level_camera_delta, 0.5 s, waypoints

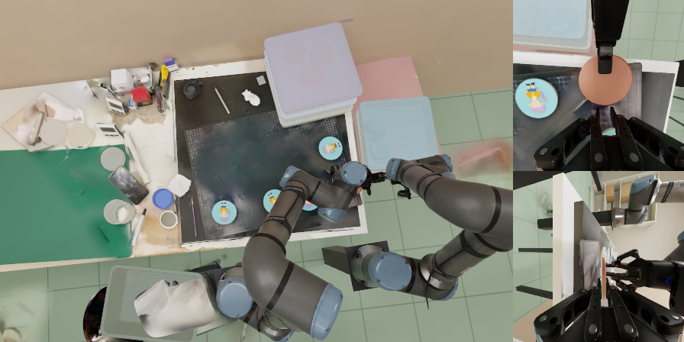R 374 1372 202, -95 27 -16, -26 -96 -6, 11. L 283 1381 184, 0 100 0, 17 0 -99, 25. Camera 1418, -1 98 17, 100 1 0

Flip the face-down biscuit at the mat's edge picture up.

R491471498538487491498 L467487493500502500495
